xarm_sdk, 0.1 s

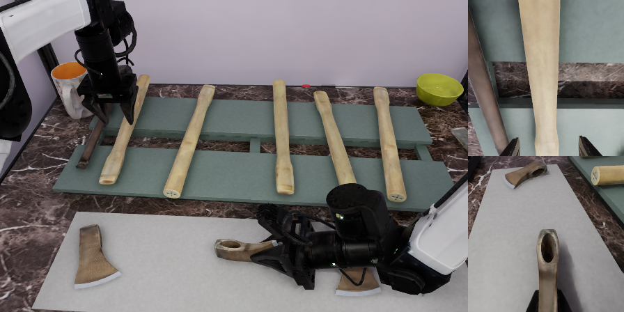R 185 6 30, 14 89 -43, 99 -17 -2, 13. L 451 308 103, -2 -1 -100, 1 -100 1, 49. Camera -120 30 562, 71 4 -70, 5 -100 -1
right.set_servo_cartesian([185.2, 5.9, 29.9, -177.2, -64.5, 77.8])
right.set_gripper_position(121)
left.set_servo_cartesian([451.3, 307.6, 102.7, 179.4, 1.3, 0.8])
left.set_gripper_position(448)

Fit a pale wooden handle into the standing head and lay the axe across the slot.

right.set_servo_cartesian([189.1, 7.1, 24.6, -179.7, -64.8, 79.0])
right.set_gripper_position(0)
left.set_servo_cartesian([444.4, 310.7, 100.0, 180.5, 2.9, 1.2])
left.set_gripper_position(446)
